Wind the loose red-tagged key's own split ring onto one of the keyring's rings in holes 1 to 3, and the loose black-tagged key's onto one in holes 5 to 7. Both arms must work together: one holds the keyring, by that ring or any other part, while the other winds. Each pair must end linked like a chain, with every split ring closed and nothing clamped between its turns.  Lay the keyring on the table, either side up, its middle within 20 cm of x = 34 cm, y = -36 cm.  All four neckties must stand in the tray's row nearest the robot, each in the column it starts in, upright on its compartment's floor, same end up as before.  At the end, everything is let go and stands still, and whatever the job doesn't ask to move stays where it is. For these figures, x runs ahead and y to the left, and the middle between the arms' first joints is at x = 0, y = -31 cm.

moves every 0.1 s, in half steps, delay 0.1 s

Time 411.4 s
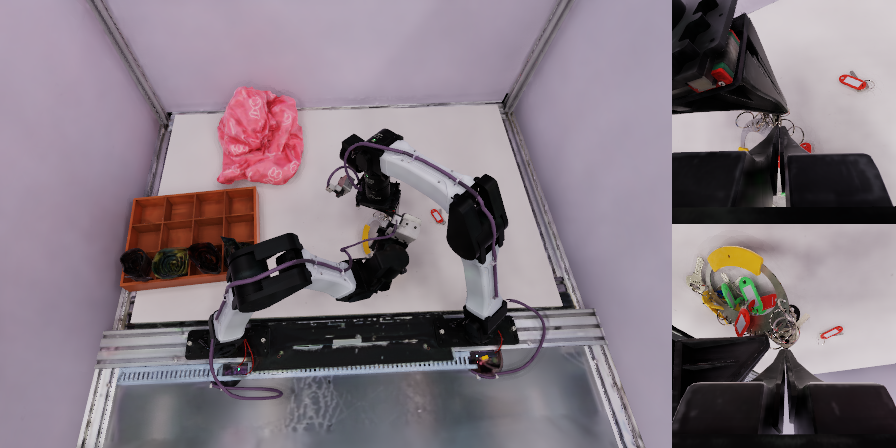C562 R533713368512599497532499595003 L533713364530517594591523466002

R519492482493496492498 L495488510518490538499
R519490482493496492498 L495486510518490538499
R520488483495496491498 L495484510518488538499
R520488483495496491498 L493484511518488538499
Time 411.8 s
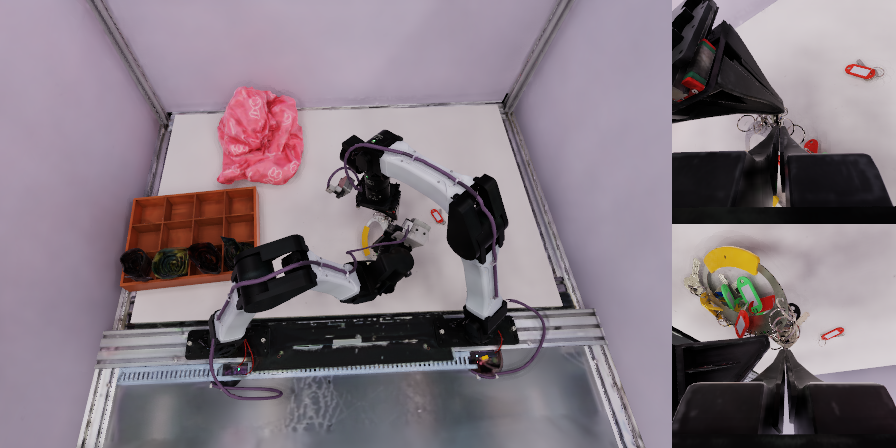C562 R533713368512599497532499595003 L534713364529517594587538467002

R520490483495496491498 L493484511518488538499
R520492483493498492498 L491488513518490538499
R517494487496498493498 L491490511518490538499
R513496488496498493498 L490490514516488531499
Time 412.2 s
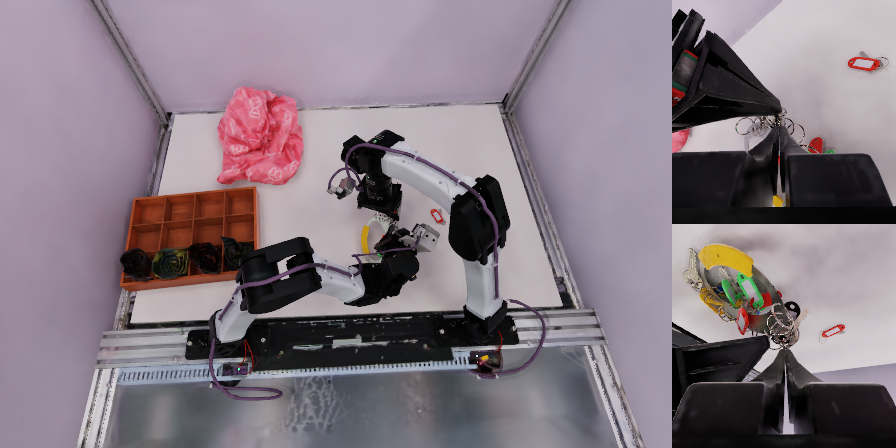C562 R534712367513599496531499595003 L535713363529515595580551468002

R514496490496500495498 L488490514513486523499
R512494490496500495498 L486490515511486515499
R510494491 L484490515507486510499
R510496491 L484490515507484508499
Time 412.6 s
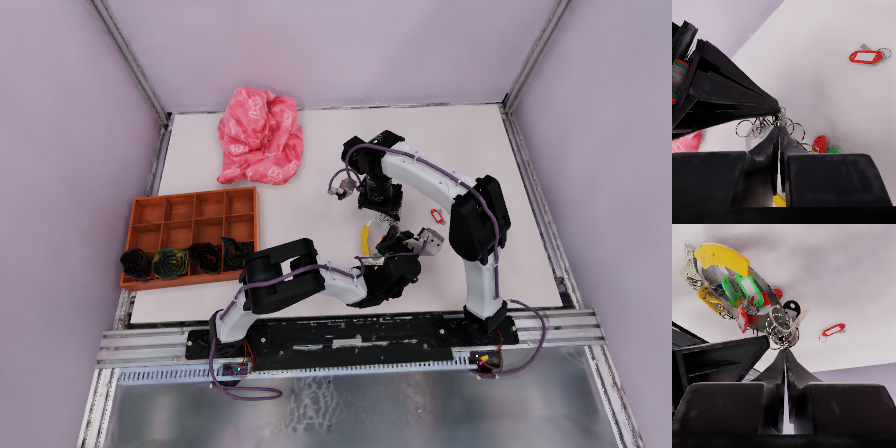C562 R535712367513599496531500595003 L536713362529515595576556468002

R508496491 L482492518507484508499
R508496491 L482492516507484508499
R505498490 L479492515506486506499
R503498491 L479494513504488505499
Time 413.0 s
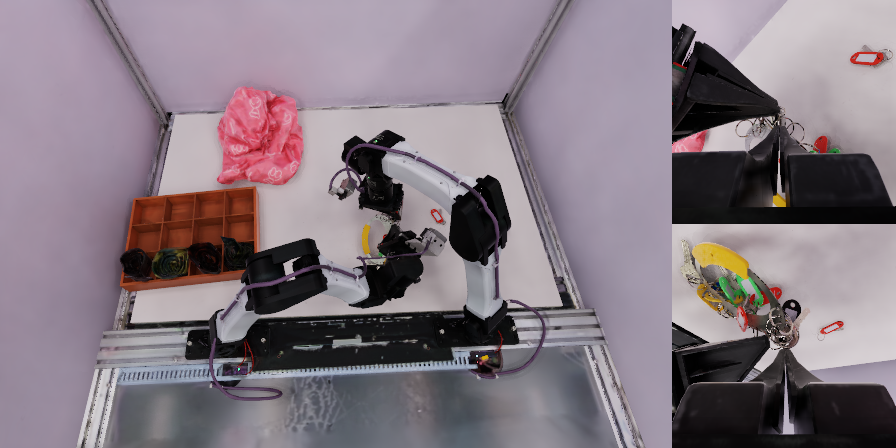C562 R535712367514599497531498595003 L536712363527514595575559470002

R503500491 L479494513502488501499
R503500491 L479494513502488501499
R503500491 L479494513502488501499
R503500491 L479494513502488501499
R503500491 L479494513502488501499
R503500491 L479494513502488501499
R501498491 L481494512507488508499
R498498494 L481496512509488516499
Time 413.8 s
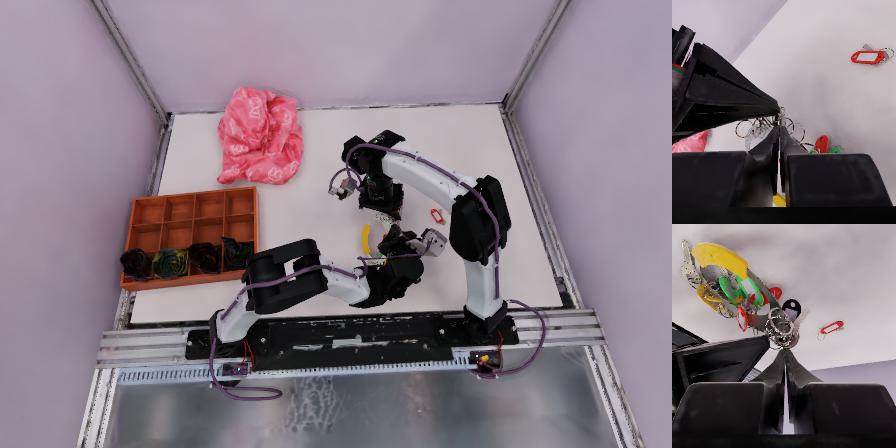C562 R535712367514599497531498595003 L536712363527514595574560470002

R497496497 L481496512511488522499
R495496497 L481496512510488526499
R495498497495500497498 L484500509511490528499
R495502497493500496498 L487504506509492531499
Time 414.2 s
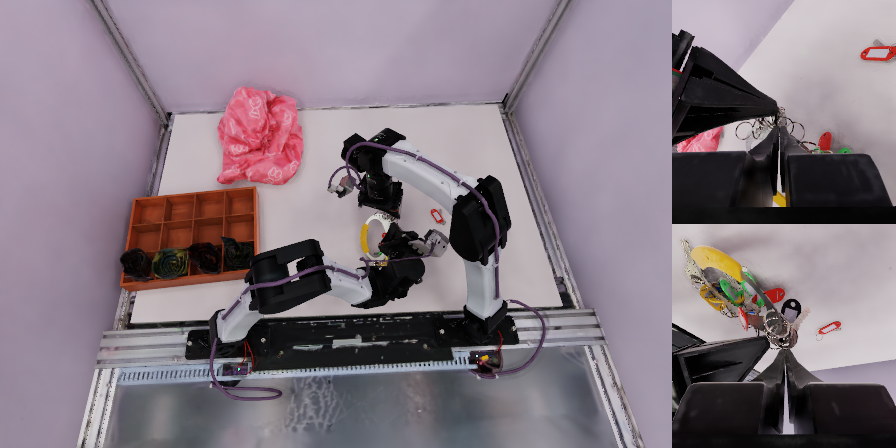C562 R534710368513599499531497595003 L536711364523511597570567476002

R498506494492500494498 L489508504510494533499
R500508494492500494498 L490510503509496535499
R502512493491500492498 L492512502509498537499
R502512493491500492498 L492514502508500539499
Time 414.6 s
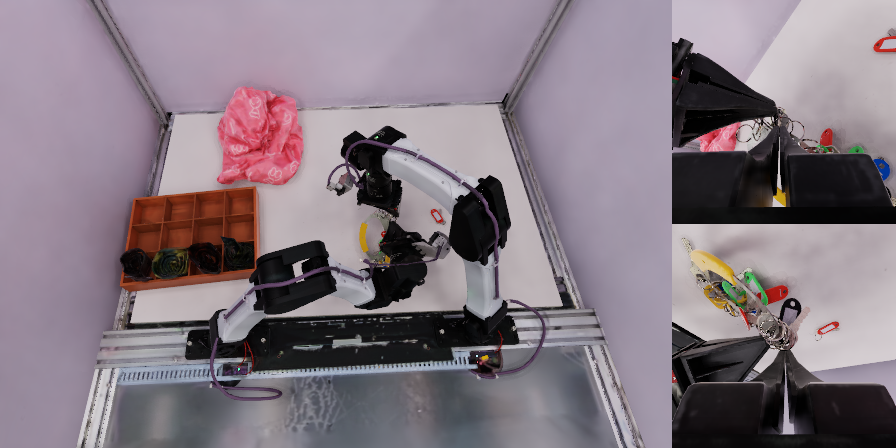C562 R534709368512599499531498595003 L535711364520508598562576481002

R504512493491500492498 L492514502508500539499
R504512493491500492498 L495514504508500541499
R506512492493500492498 L495514504508500541499
R506508492494500494498 L494510502508500541499
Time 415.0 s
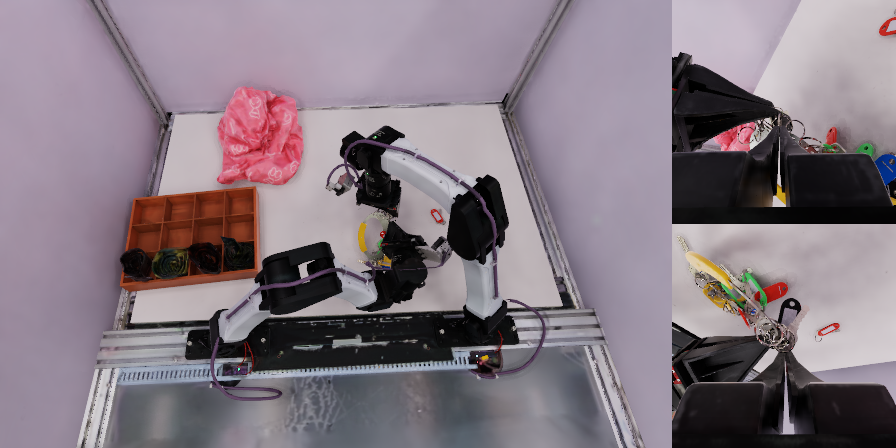C562 R533711369512599497531499595003 L535712364518507598549586485002

R509504489496500493498 L496506501508500533499
R513500488496500495498 L496502501506500527499
R515500487 L497500503507498523499
R517500487 L497500503506500519499
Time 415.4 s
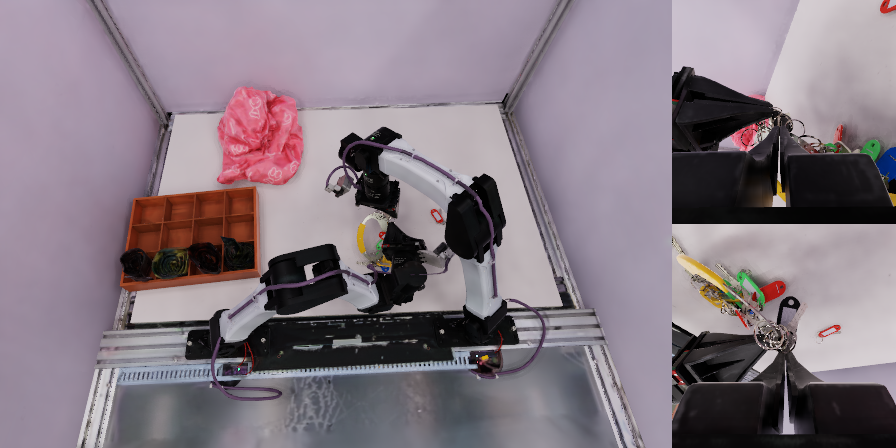C562 R533711368513599497530499595003 L535713364518506598537592487002

R519502486 L499500502505498517499
R522502483 L499500502505500517499
R521502485 L497498503504498513499
R519498486 L495496506502498508499
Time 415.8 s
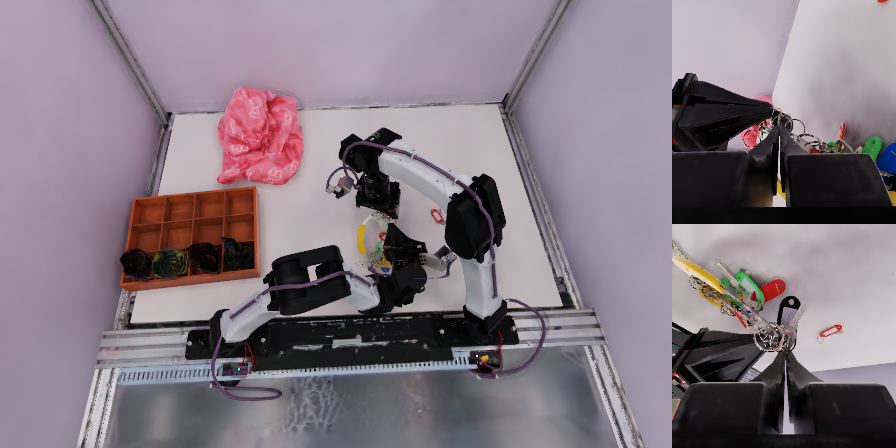C562 R534712368514599495530500595003 L535714363518506598529595489002

R515494489 L494492508
R516494491 L494492508
R516494491 L494492508
R516494491 L494492508
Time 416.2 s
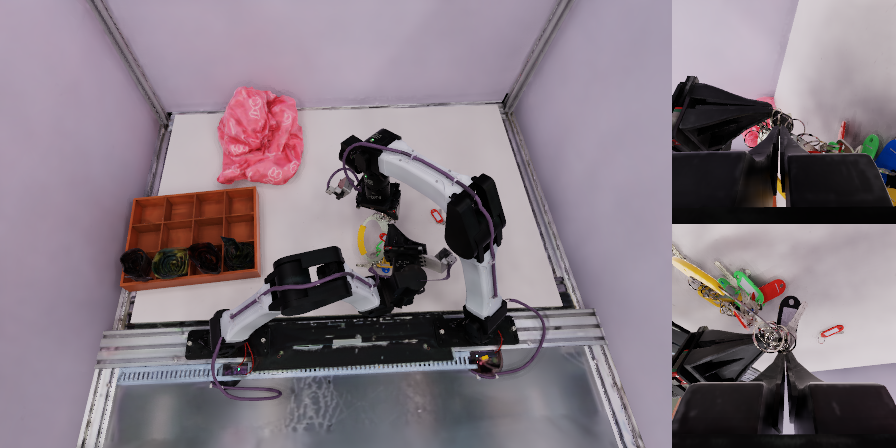C562 R534712368514599495530500595003 L535714363518506598527596489002

R516494491 L496492507
R516494491 L496492507
R516494491 L496492507
R516494491 L496492507
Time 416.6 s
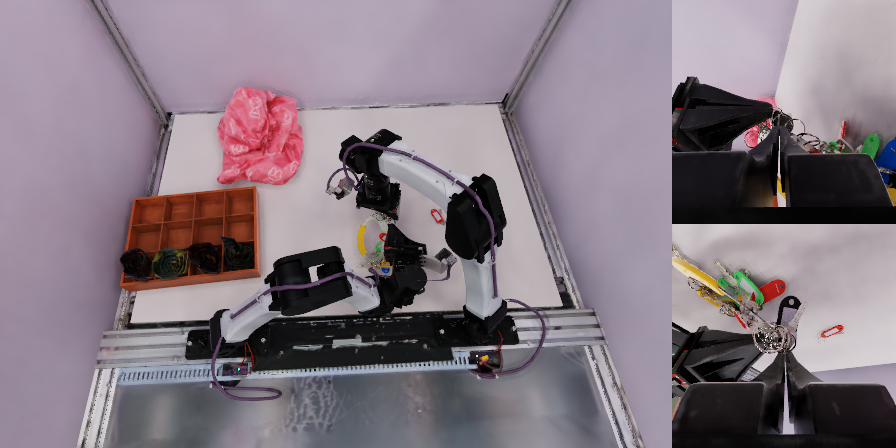C562 R534712367514599496530500595003 L535714363518506598526596489002

R516494491 L496492507
R516494491 L496492507
R516494491 L496492507
R517494488 L496492507502498501499
R519496488 L496492507504498505499
R521496487 L496492507505498511499
R523496485 L496492507505498511499
R523496485 L496492507508496512499
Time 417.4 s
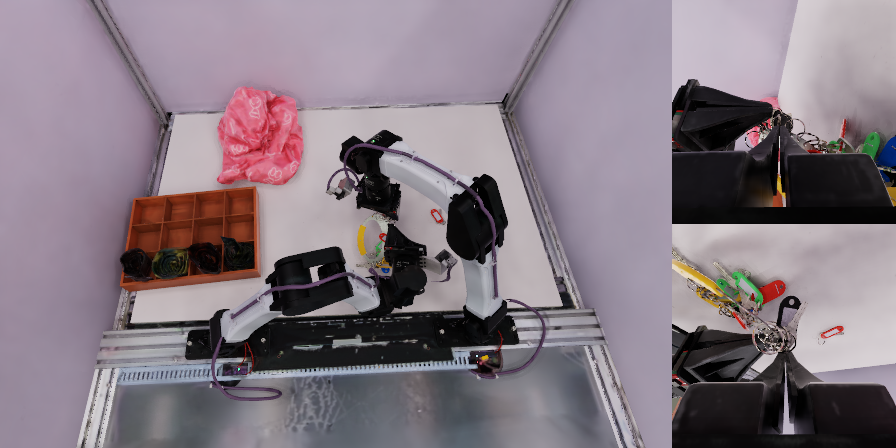C562 R534713367513599496530499595003 L535715363518506598520597491002

R524496484 L496490507508496512499
R526496484 L494490508508496512499
R526496482 L494490508506496513499
R524494482494502495498 L494488508505496509499
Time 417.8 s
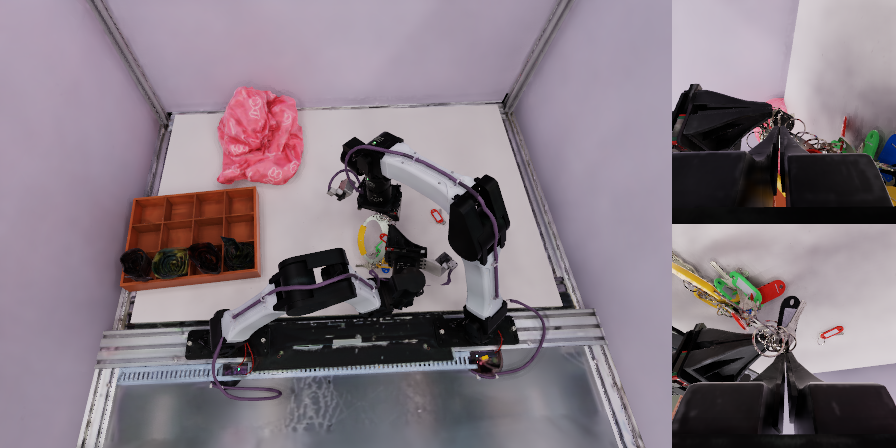C562 R534713367513599498530498595003 L535716363519504598514599493002

R524494482494502495498 L492488509504496505499
R522494483494502495498 L492488509503496503499
R522494483494502495498 L492488509
R522494483494502495498 L492488509
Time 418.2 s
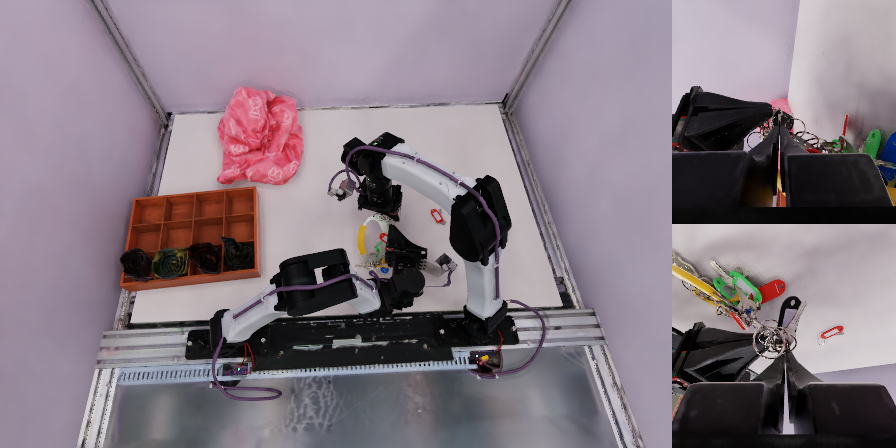C562 R534713367513599498530498595003 L535715363519504598511599494002

R522494483494502495498 L492488509
R522496483494502495498 L492490509
R522496483494502495498 L494490508
R522496483494502495498 L494490508
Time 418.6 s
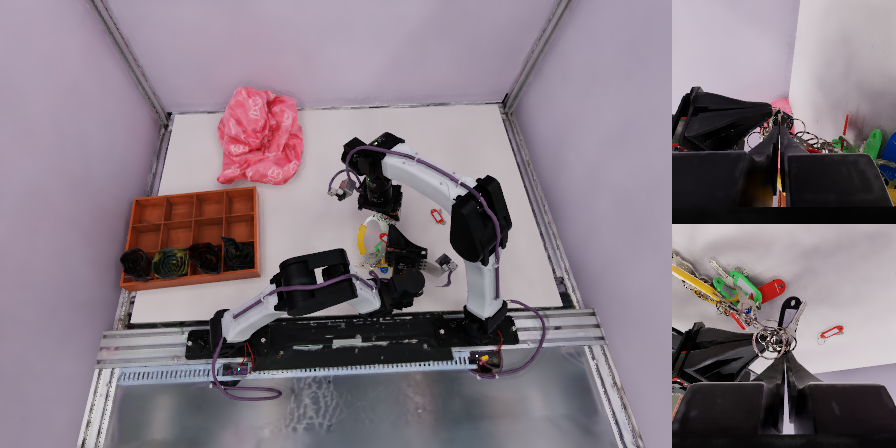C562 R534713367513599498530498595003 L535715363519504598510599494002

R522496483494502495498 L492490509
R522496483494502495498 L494490508503496497499
R522496483494502495498 L494488508503496497499
R522496483494502494498 L492488509503496495499
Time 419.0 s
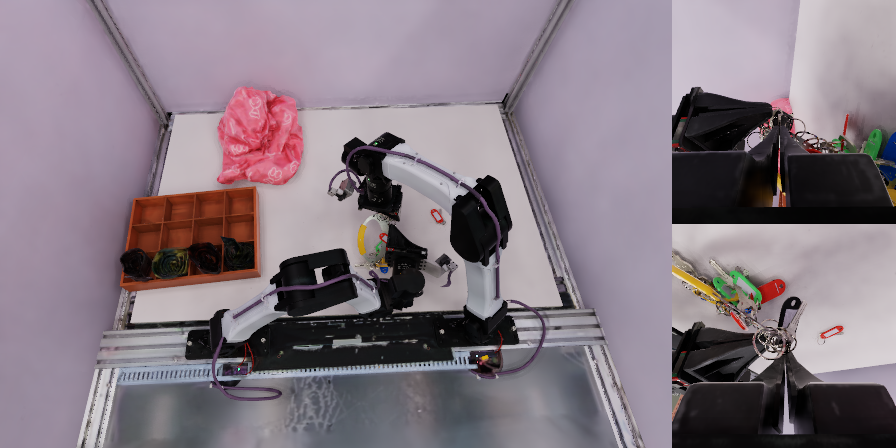C562 R535713367513599498530498595003 L535715363519504598509599494002

R522496483494502494498 L492488509501496496499
R522496483494502495498 L492488509501496496499
R522496483494502494498 L492488509501496496499
R520496483494502494498 L492488509501496496499
R521494485492502494498 L493488511501494496499
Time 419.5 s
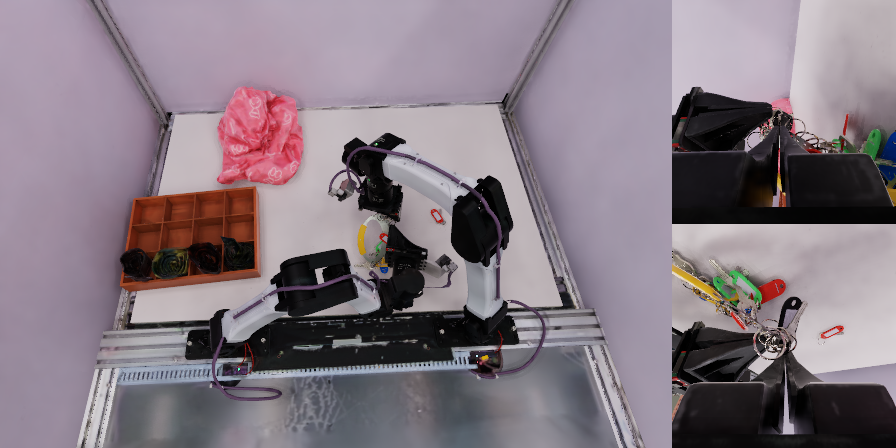C562 R535713367513599498530498595003 L535715363519504598509599494002

R521494485492502494498 L493488511501494496499
R517494488494502494498 L493488511497494484499
R514494491494502494498 L493486511493494471499
R511492495494502494498 L493486511490494459499
R508492498492502494498 L490484509487496452499
R504492501493502496498 L490484509486496446499
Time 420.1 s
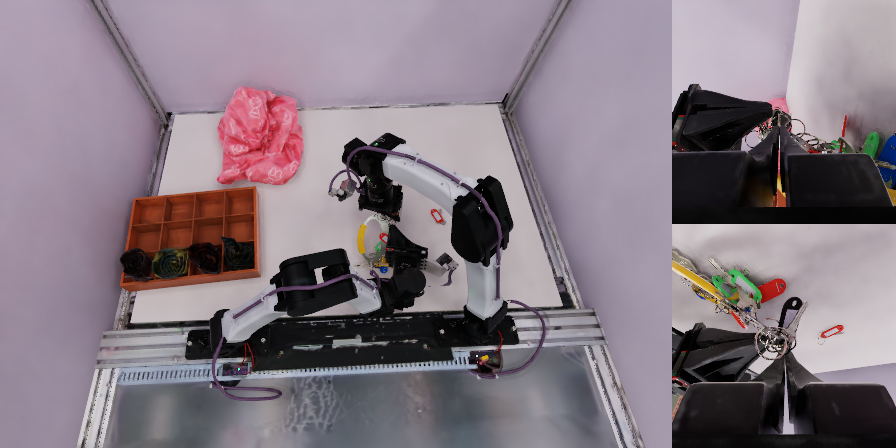C562 R535713367513599498530498595003 L536715363518505598517598492002

R501492504494502495498 L490486509484496442499
R498496507 L488488510481498439499
R495496510 L489490512481498439499
R490498516 L487490512481498439499
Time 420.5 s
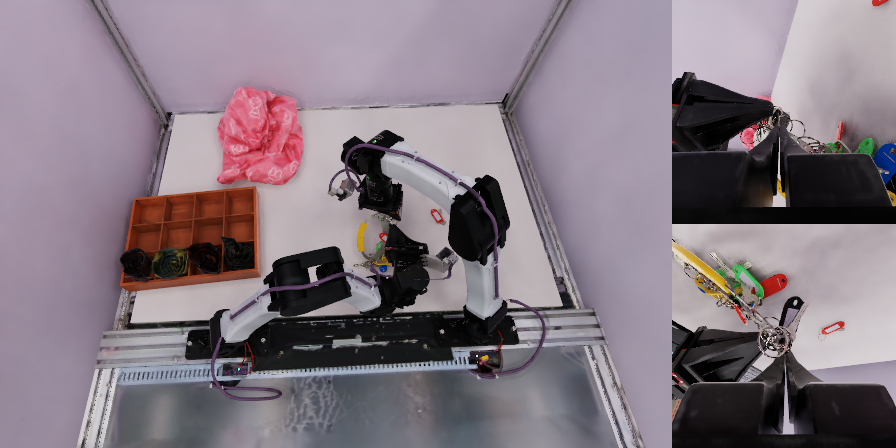C562 R535712367515599496530500595003 L536714363519507598536592486002

R489498518 L487492512481498439499
R488500516 L488494510481498437499
R491502513 L490494507480500435499
R493502512 L492494507480500435499
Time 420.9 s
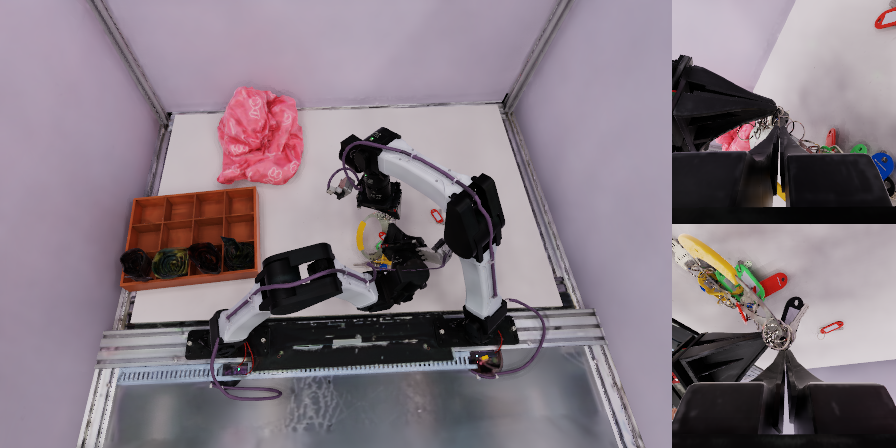C562 R534711367516599495530500595003 L535713364519510598555581481002

R493502512 L492494507480500435499
R493502512 L490494507480500435499
R493502512 L490494507480500435499
R495502510 L490494507480500435499
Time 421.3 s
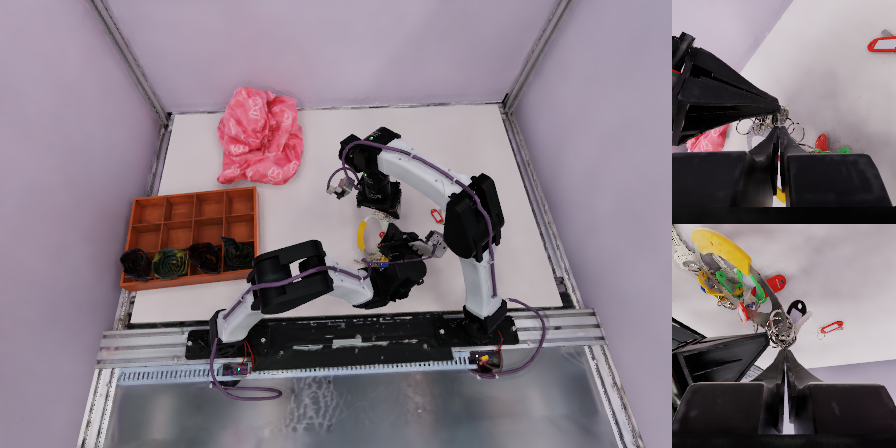C562 R534711368516599495530500595003 L534712364522512597573564476002

R497502509 L493492504480500435499
R498502507 L492492502480500435499
R500502506 L492492502481500437499
R499502504 L492492502481500437499
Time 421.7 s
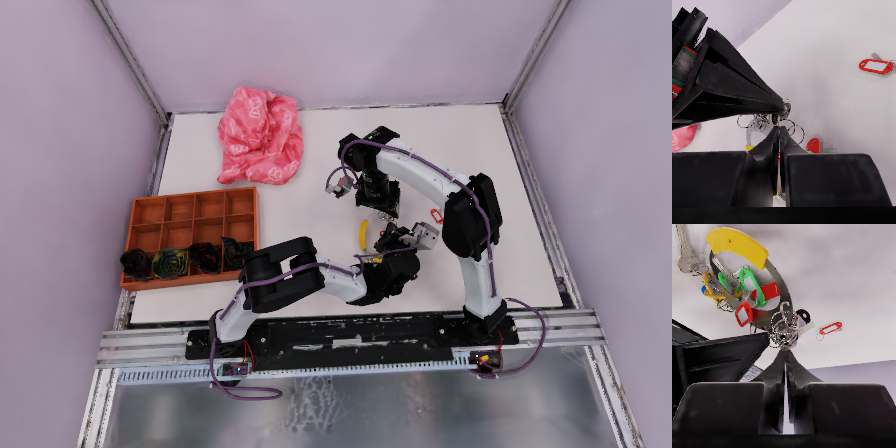C562 R534711368516599495531500595003 L534712364525514596585544472002

R499502504 L492492502481500437499
R499502504 L494494502482500441499
R499502504 L494494502483498445499
R499502504 L496496501484498448499
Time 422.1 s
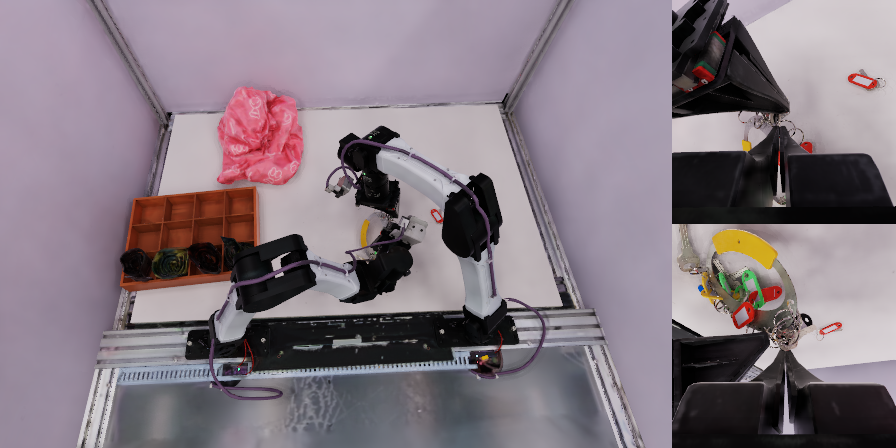C562 R533711368516599495531500595003 L533711365527515595592525470002

L496496501484498448499
L496496499487500458499
L496498499490500467499
L498498499492500475499
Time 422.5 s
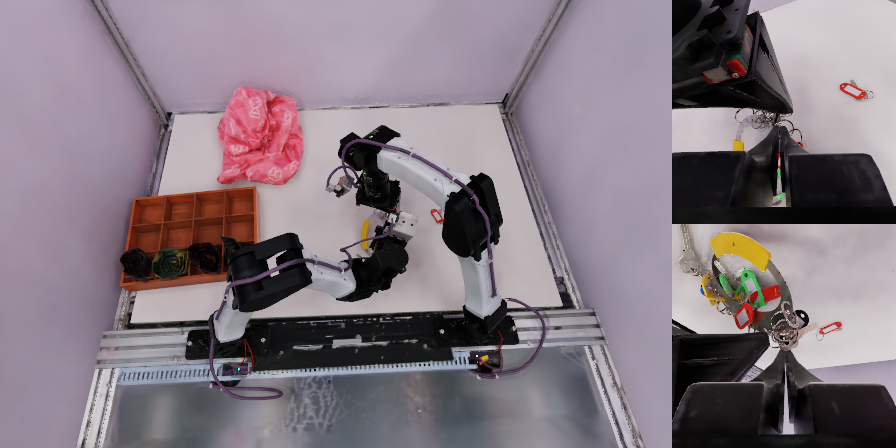C562 R534711368516599495531500595003 L533711365529515595595512470002

L497498497494500479499
L497498497492500481499
L497498497493500483499
L497498497493500483499
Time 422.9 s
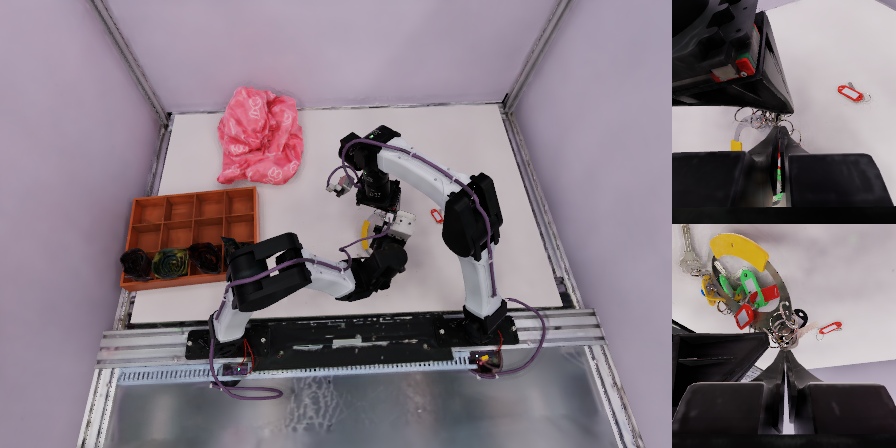C562 R534711369516599495531500595003 L533711365529515595595509470002

L495498497493502485499
L495498497493502485499
L497498497493502485499
L497498497494502487499
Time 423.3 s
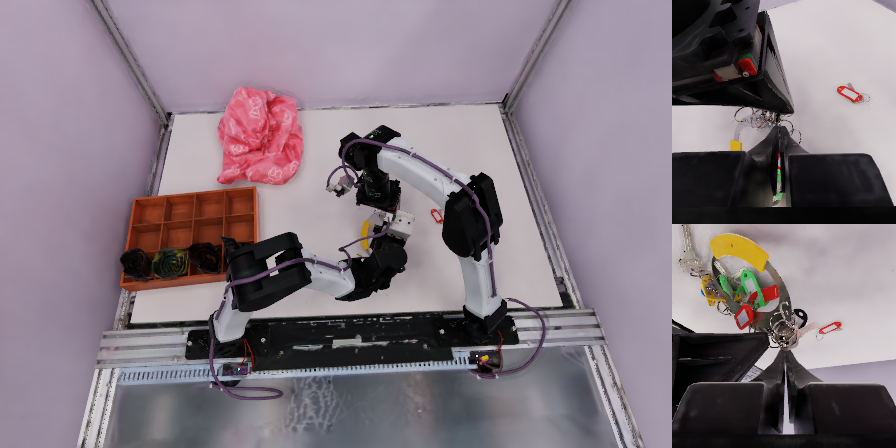C562 R534711369516599495531500595003 L533711365529515595595508470002

L497498497494500487499
L497498497494500487499
R498502501500498500514 L497498497496502487499
R498502501500498500512 L497498497496502487499
R498502501500498500511 L497498497497500490499
R491504513505498503500 L510492486498504492499
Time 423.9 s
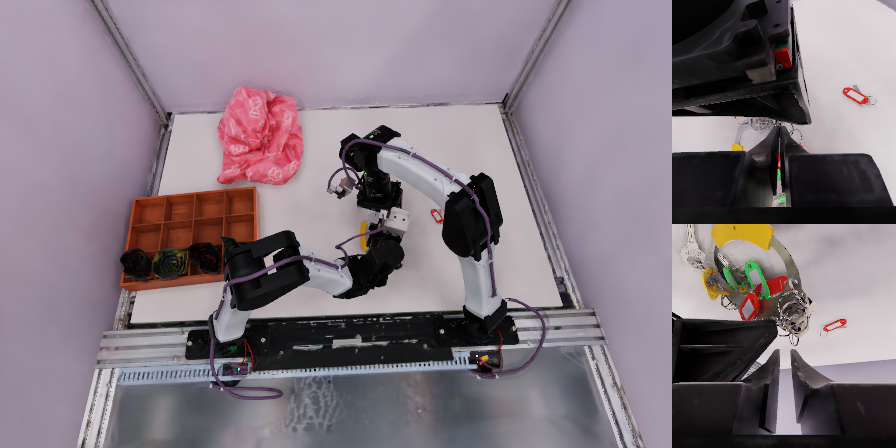C562 R535710366518598490531504595014 L529713369525516595596505474002

R486508521510498505500 L525484478500508492499
R486508523511498507500 L525482478502508493499
R486508523511498507500 L521482481503508495499
R487506521508500506500 L515482489503506495499
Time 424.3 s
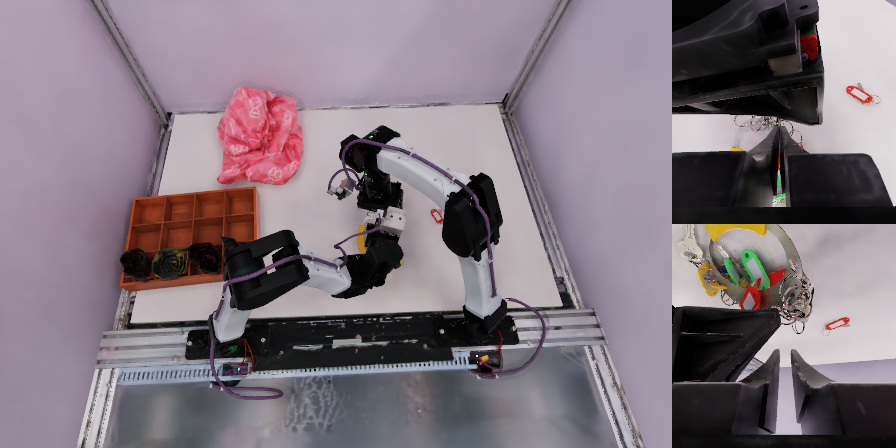C562 R534711367517598492531503595014 L530713366527517595596504472002

R494504514505500503500 L510482497
R498502507 L503482503
R499502504 L501484504
L501484504
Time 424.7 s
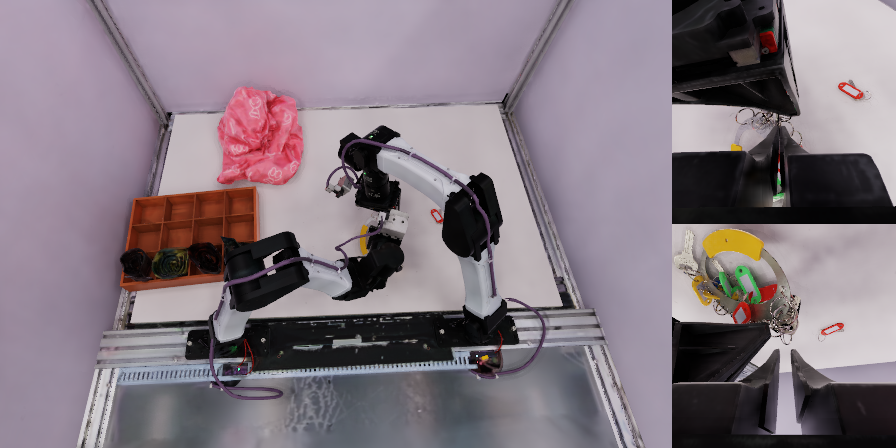C562 R533711368515599494531501595014 L532713365529517594595503470002

L501484504
L499486504
L499486504
R502496501 L499488504
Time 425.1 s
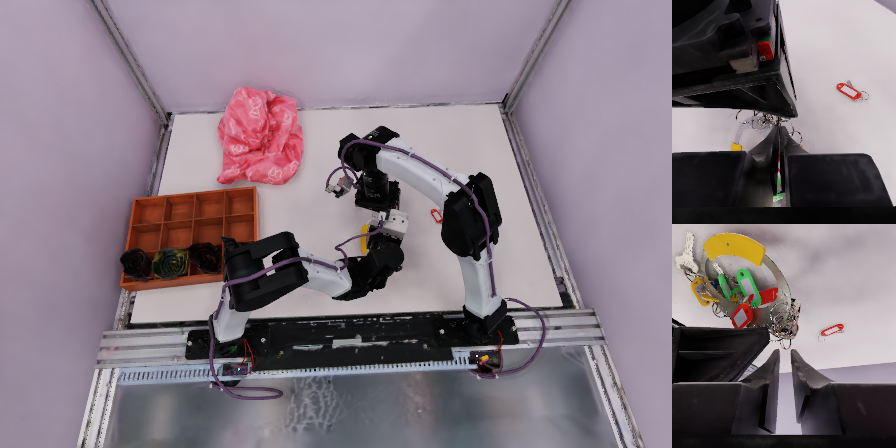C562 R533712368515599493531502595014 L532712365530517594595503470002

R502496501 L499490504
R502496501 L501494504
L499494504
L499496504
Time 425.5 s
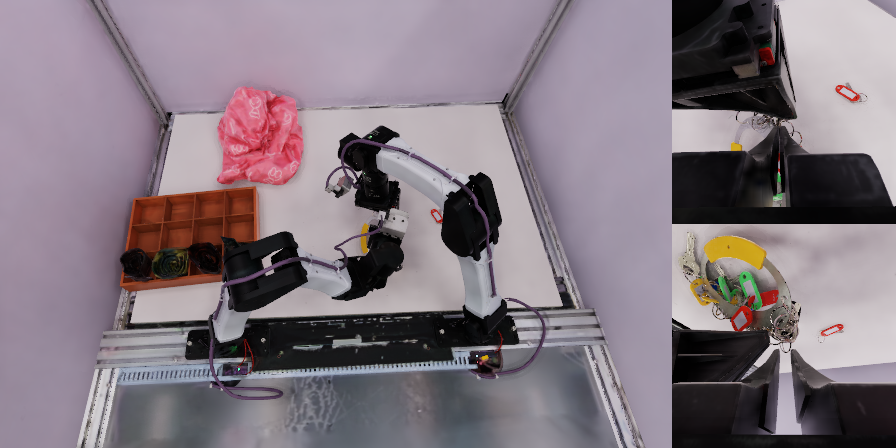C562 R533712368515599494531501595014 L532712365530516594595502469002

L499498504
hold
hold
R500498500502500506500
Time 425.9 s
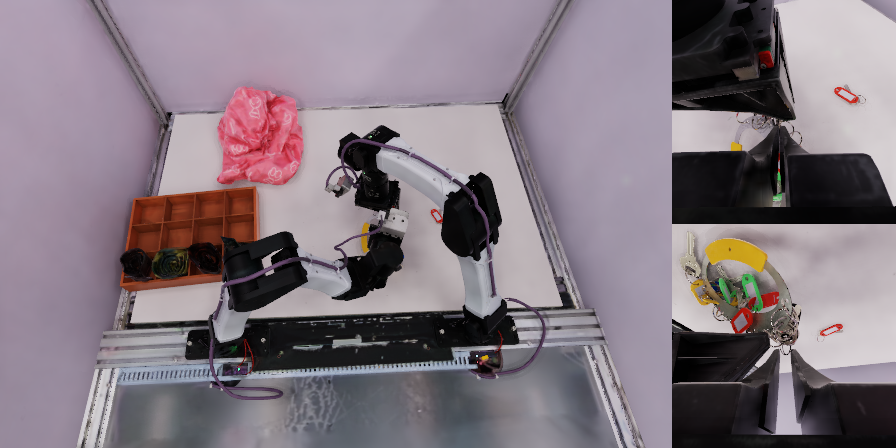C562 R533712368515599494531501595014 L532711365530516594595502469002

R500498500504500513500
R498496499507500523500
R498494499509500531500
R492488502514500540500
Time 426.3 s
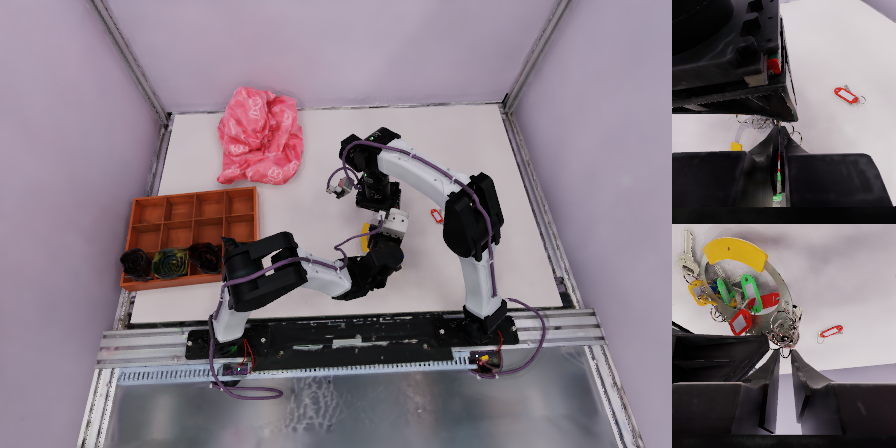C562 R534713368512599495531501595014 L532711365530516594595502469002

R487484506517500547500
R483488505518500551500
R480490508518498553500
R476492510518498553500
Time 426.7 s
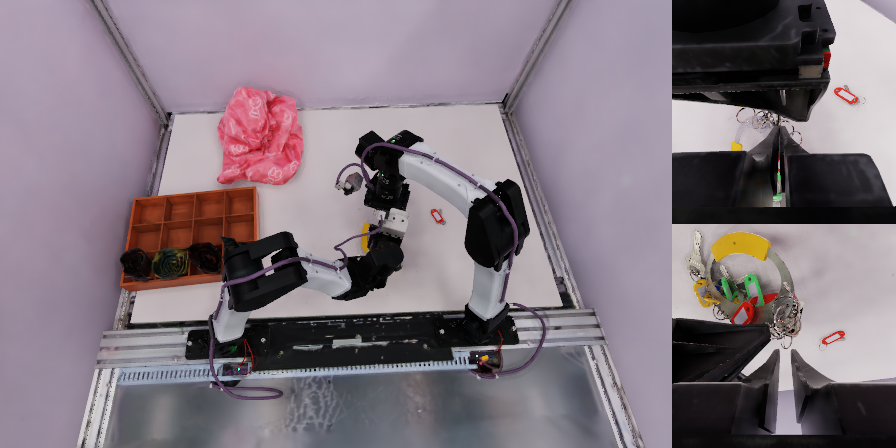C562 R536711367495600500532501595014 L532711365530516594595502469002

R474490512519498555500
R474490512519498555500
R474490512519498555500
R472488513518496553500
